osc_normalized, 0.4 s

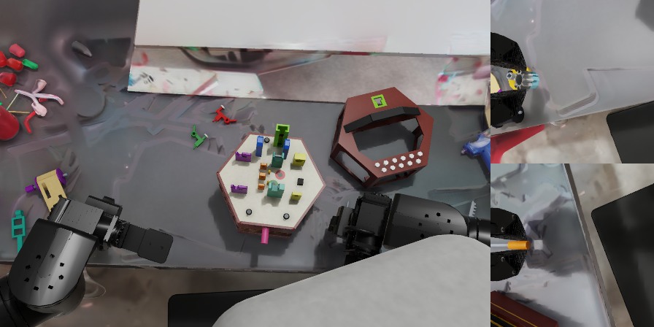R 284 -162 13, 11 -4 -99, 34 94 0, 11. L 308 320 85, 17 15 -97, -92 37 -10, 25. Camera 151 56 914, 31 -2 -95, -5 -100 0

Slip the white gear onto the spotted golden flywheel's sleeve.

[0.000, 0.000, 0.000, 0.000, 0.000, 0.000, 1.00, 0.105, 0.164, 0.006, 0.243, -0.066, -0.176, 1.00]
